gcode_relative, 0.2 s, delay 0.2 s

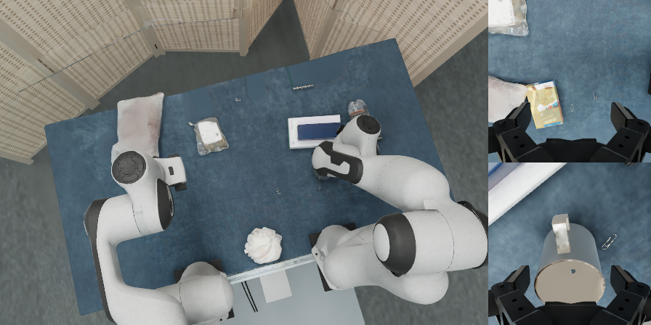R 276 -290 67, -17 18 -97, -72 -70 0, 85. L 324 244 308, -1 0 -100, -100 1 1, 85. Camera 164 51 1352, 16 -4 -99, -26 -97 0

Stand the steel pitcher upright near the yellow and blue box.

G4 P0
